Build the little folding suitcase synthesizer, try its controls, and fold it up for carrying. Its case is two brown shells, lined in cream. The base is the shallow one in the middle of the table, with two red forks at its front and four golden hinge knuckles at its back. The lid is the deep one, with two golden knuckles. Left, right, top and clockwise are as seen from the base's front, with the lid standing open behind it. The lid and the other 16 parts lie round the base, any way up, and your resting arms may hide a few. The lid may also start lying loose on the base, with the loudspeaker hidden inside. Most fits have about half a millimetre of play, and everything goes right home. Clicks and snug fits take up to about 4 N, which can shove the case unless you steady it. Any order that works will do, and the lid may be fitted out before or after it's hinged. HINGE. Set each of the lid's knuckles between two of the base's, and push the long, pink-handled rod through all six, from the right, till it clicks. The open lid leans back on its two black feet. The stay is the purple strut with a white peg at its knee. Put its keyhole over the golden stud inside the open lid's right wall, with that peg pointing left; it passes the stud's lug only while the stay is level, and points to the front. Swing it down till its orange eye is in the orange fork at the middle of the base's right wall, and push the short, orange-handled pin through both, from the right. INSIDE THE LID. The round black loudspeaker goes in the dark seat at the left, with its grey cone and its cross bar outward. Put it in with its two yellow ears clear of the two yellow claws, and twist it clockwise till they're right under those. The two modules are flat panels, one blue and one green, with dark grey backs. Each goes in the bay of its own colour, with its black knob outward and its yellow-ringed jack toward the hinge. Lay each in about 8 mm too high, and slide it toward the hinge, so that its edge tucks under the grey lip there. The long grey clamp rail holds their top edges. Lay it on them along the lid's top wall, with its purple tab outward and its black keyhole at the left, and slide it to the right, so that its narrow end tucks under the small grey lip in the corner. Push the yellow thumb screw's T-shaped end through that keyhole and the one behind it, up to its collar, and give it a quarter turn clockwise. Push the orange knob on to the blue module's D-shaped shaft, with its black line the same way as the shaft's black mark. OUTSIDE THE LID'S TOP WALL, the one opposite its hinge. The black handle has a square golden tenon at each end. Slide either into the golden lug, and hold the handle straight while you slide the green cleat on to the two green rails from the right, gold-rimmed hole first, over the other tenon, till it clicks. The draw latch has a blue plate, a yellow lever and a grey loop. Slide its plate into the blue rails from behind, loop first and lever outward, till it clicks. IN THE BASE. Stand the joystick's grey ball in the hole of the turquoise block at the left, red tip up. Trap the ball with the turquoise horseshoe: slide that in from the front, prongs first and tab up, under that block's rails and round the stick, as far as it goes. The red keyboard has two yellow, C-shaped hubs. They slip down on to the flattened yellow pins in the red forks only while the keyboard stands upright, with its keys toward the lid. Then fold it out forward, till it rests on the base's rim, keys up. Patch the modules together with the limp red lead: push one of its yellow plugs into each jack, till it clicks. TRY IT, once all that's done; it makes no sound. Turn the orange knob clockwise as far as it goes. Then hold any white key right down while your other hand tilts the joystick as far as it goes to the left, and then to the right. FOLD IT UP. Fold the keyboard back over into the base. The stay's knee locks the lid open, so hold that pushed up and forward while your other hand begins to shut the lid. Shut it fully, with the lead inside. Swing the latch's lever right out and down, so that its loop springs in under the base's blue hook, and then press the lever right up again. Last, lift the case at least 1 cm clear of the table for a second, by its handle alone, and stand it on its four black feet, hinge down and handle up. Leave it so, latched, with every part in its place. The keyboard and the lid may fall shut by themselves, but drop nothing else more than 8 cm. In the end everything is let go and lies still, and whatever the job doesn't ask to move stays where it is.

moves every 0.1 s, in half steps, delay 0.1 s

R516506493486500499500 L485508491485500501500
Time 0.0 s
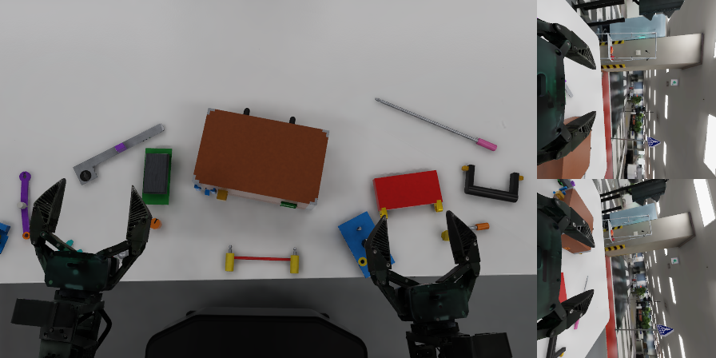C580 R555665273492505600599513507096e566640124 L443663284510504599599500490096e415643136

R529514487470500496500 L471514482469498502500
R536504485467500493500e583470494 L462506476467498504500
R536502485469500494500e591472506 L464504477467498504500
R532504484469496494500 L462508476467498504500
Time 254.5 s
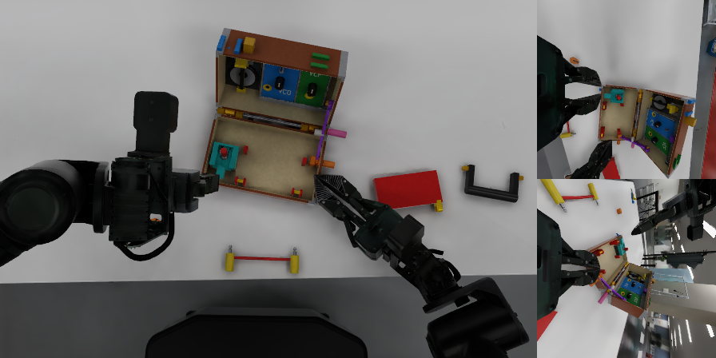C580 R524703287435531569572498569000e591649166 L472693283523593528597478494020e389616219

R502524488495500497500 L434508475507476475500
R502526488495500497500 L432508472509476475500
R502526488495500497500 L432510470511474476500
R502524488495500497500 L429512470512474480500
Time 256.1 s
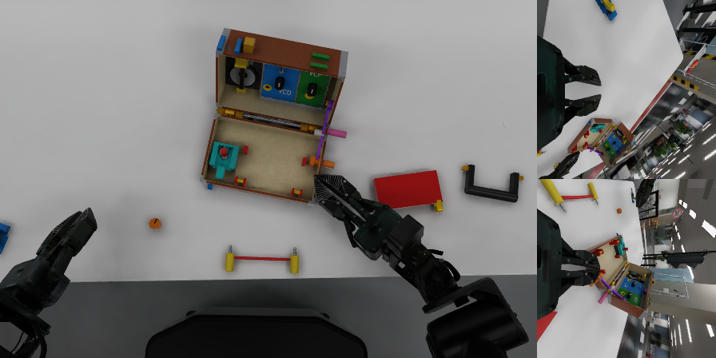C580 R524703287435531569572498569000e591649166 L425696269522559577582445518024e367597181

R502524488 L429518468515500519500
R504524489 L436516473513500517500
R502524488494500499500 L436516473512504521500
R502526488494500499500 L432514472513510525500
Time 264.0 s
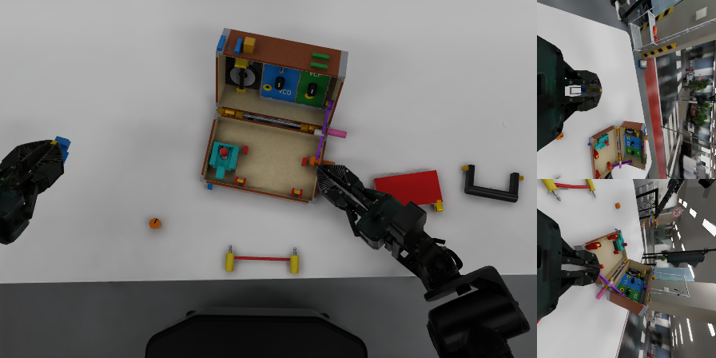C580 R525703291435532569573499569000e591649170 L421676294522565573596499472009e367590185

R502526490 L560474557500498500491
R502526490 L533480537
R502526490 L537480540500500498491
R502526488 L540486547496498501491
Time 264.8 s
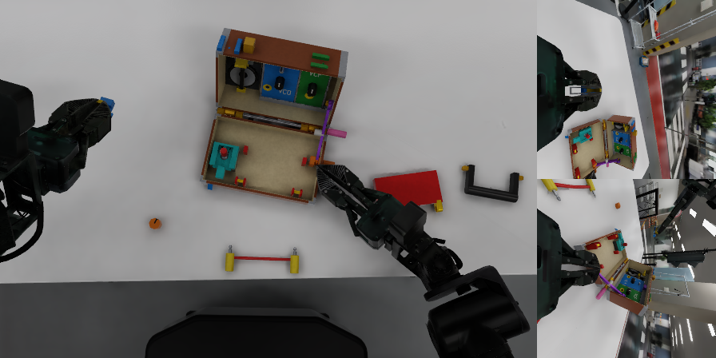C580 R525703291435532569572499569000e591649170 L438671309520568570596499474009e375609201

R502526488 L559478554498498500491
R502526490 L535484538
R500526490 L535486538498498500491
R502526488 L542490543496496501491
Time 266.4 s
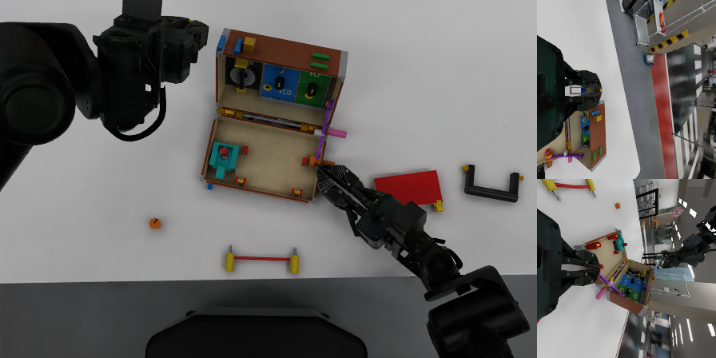C580 R525703291435532569572499569000e591649170 L473664340515575565598499478009e413615238

R502526488 L560506547494498501491
R502526490 L537500532
R500526490 L529504530498496502491
R502526488 L532512535
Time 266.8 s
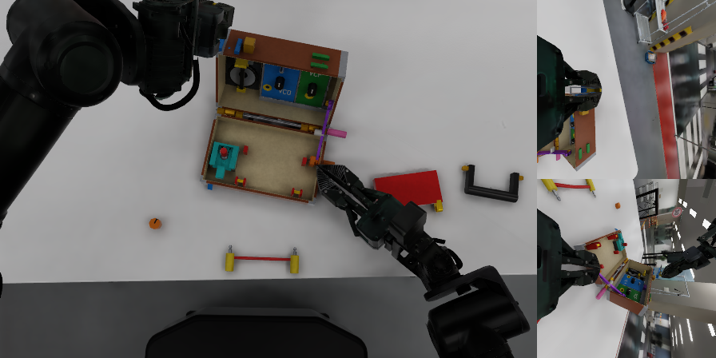C580 R525703291435532569572499569000e591649170 L481665346514577563598499479009e424611244

R502526488 L545510531496498501491
R502526490 L531508529
R500526490 L520504524
R502526488 L508512510
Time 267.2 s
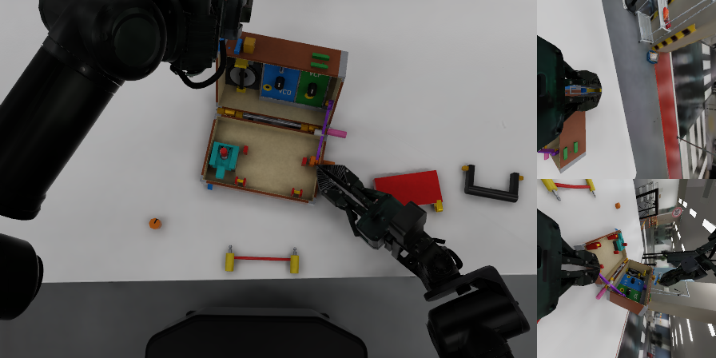C580 R525703291435532569572499569000e591649170 L489668352513578561598499480009e435607247

R502526488 L502516500
R502526490 L500520498
R500526490 L503520496
R502526488 L503518496
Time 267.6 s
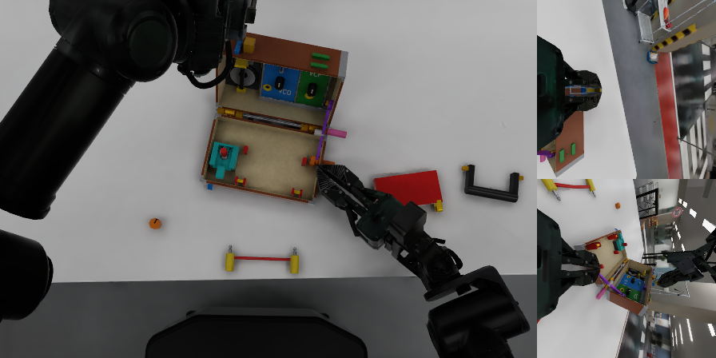C580 R525703291435532569572499569000e591649170 L490670352513578561598499480009e437607248

R502526488 L501518496
R502526490 L503516496
R500526490 L500512498
R502526488 L500506500
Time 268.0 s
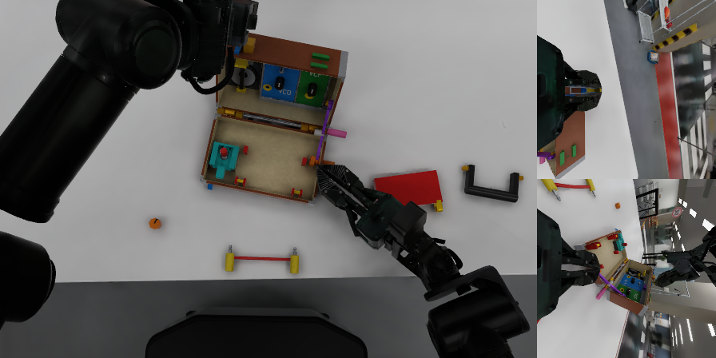C580 R525703291435532569572499569000e591649170 L490673351513578561598499480009e437608247

R502526488 Le500492502
R502526490 Le499490504
R500526490 L493500505
R502526488 L495500503
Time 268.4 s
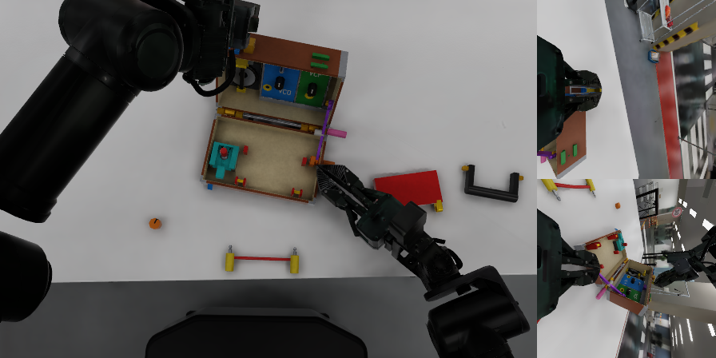C580 R525703291435532569572499569000e591649170 L490673351513578561598500480009e436608247

R502526488
R502526490
R500526490
R502526488
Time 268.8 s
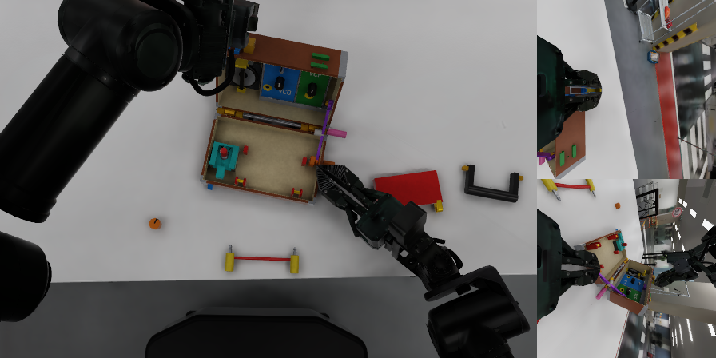C580 R525703291435532569572499569000e591649170 L490673351513578561598499480009e436608247

R502526488
R502526490
R500526490
R502526488 L498502498
R502526488 L497508495
R502526490 L498514491
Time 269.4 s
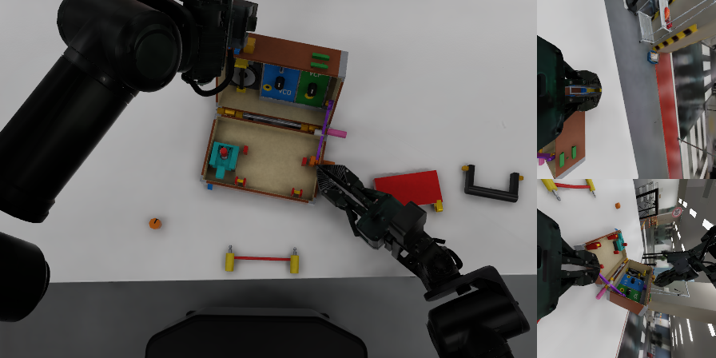C580 R525703291435532569572499569000e591649170 L490673351513578561598499480009e436608247

R500526490 L500512492
R502526488 L501506494
R502526488 L503504496
R502526490 L500504498
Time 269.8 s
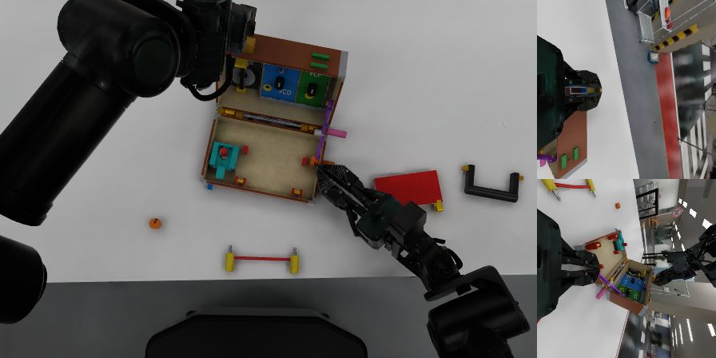C580 R525703291435532569572499569000e591649170 L489675350513578561598499480009e435609247

R500526490 L500504498
R502526488
R502526488
R502526490
R500526490
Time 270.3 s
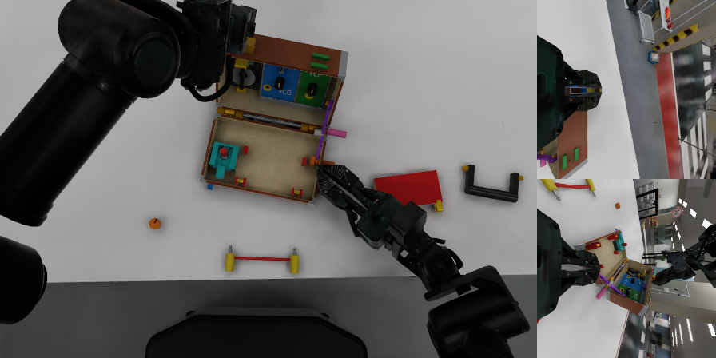C580 R525703291435532569572499569000e591649170 L489675350513578561598499480009e435609247

R502526488
R502526488 L502500500
R502526490 L504500499
R500526490 L502502498
R502526488
R502526488 L502502498
R502526490
R500526490 L501500494
R502526488 L498500489
R502526488 L498500487
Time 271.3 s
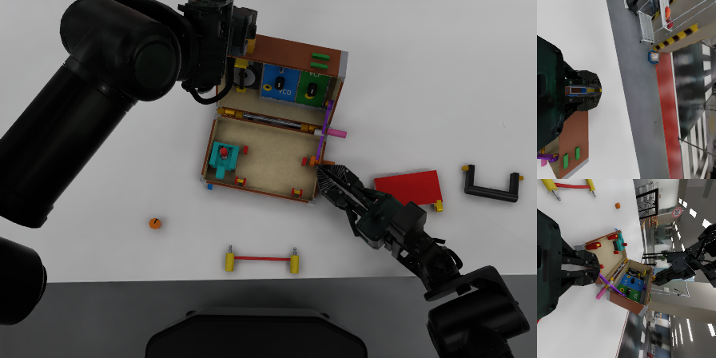C580 R525703291435532569572499569000e591649170 L490675349513578561598499480009e434610246

R502526490 L496500487
R500526490 L497500485
R502526488 L499500485
R502526488 L499500485
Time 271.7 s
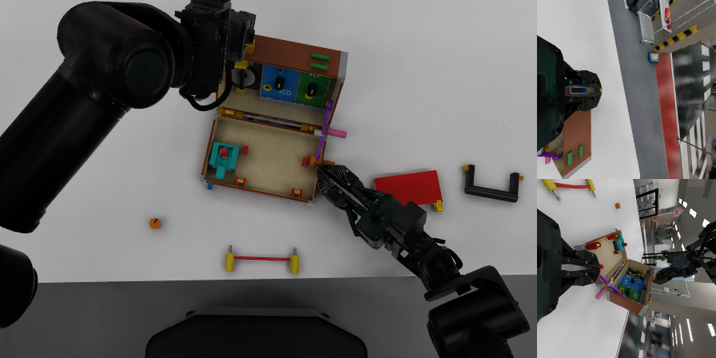C580 R525703291435532569572499569000e591649170 L489674347513578562598499481009e431611245

R502526490 L499500485
R500526490 L497500485e486494499
R502526488 L499500485e486494499
R502526488 L497500485
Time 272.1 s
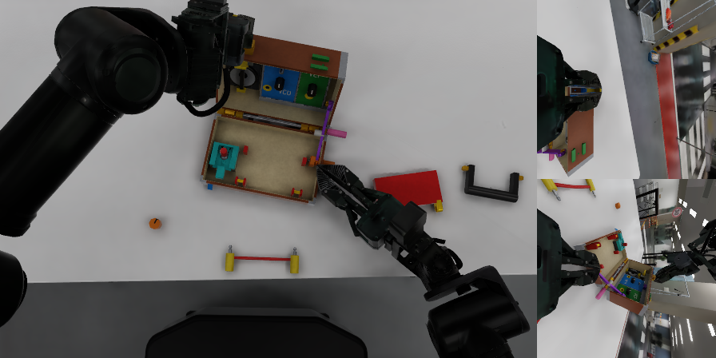C580 R525703291435532569572499569000e591649170 L488673345513578562598499481009e428612245

R502526490 L499500485
R500526490 L500502490
R502526488 L499504494
R502526488 L499504496
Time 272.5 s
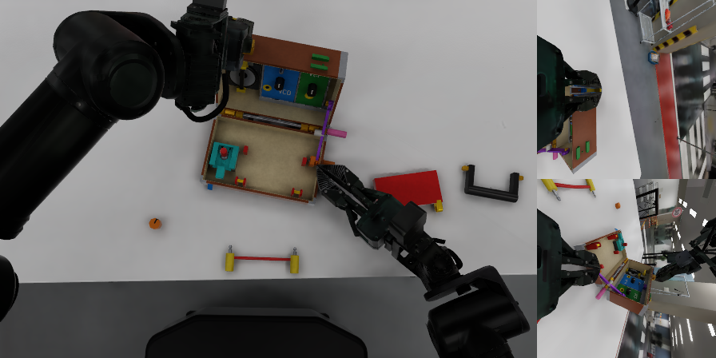C580 R525703291435532569572499569000e591649170 L488673344513578562598499481009e427612244

R502526490 L501504496
R500526490 L500500500
R502526488
R502526488
R502526490
R500526490
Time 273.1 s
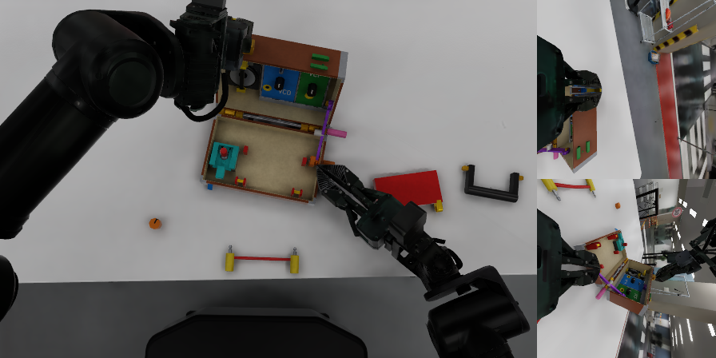C580 R525703291435532569572499569000e591649170 L488673344513578561598499480009e427612244

R502526488
R502526488
R502526490
R500526490
R502526488
R502526488
R502526490
R500526490
R502526488 L498498498
R502526488 L500498498
R502526490 L500498498
R500526490
R502526488 L498494487
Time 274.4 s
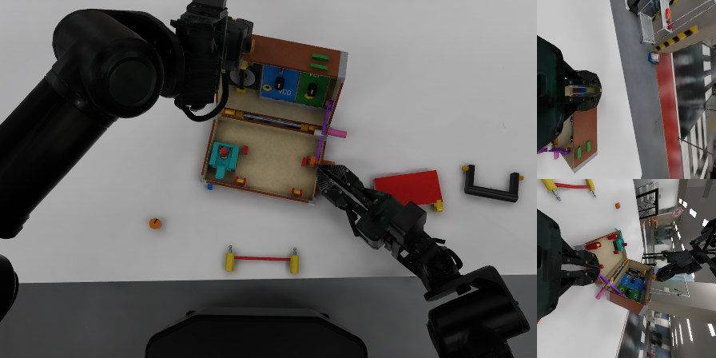C580 R525703291435532569572499569000e591649170 L488673343513578561598499480009e426612244

R502526488 L499494485
R502526490 L500496490
R500526490 L500496492
R502526488 L500496492
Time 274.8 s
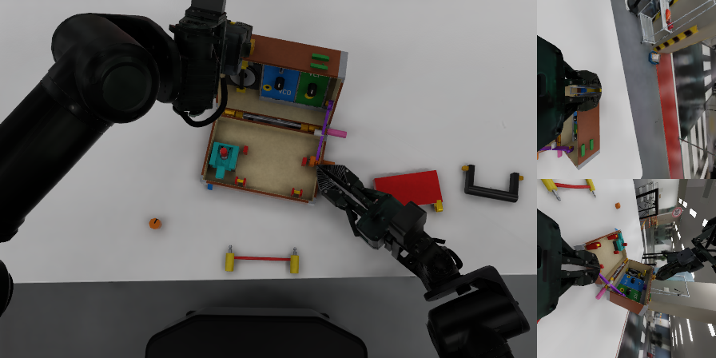C580 R525703291435532569572499569000e591649170 L488672341513578561598500480009e425612244

R502526488 L499498494
R502526490 L499498494
R500526490 L499498494
R502526488 L499498494
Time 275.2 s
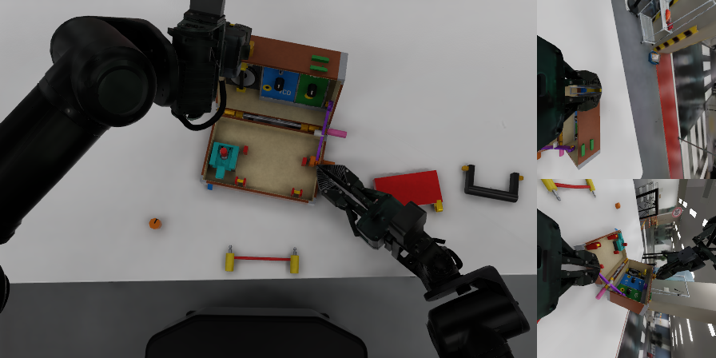C580 R525703291435532569572499569000e591649170 L487671340513578561598500480009e424613243

R502526488 L499498494
R502526490 L501500496
R502526490 L501500496
R502526488 L501500496
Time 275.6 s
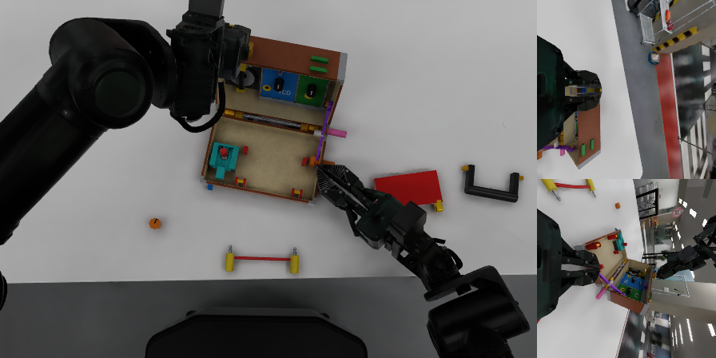C580 R525703291435532569572499569000e591649170 L487671340513578561598500480009e423613243

R502526488 L501500494
R502526490 L500500500
R502526490 L500500500
R502526488
